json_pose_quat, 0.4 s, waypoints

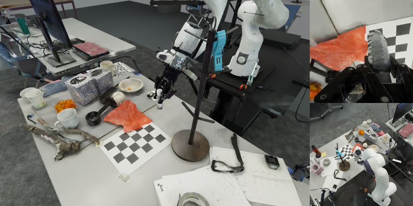R 629 -130 157, 44 -13 -89, 28 96 0, 35. Camera 1091 308 657, -55 -54 -64, -71 71 0
{"arm": {"position": [0.629, -0.130, 0.157], "rotation": [0.235, 0.137, 0.962, -0.034], "gripper": 0.035}}

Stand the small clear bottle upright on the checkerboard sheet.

{"arm": {"position": [0.755, -0.126, 0.101], "rotation": [0.241, 0.029, 0.970, -0.007], "gripper": 0.000}}
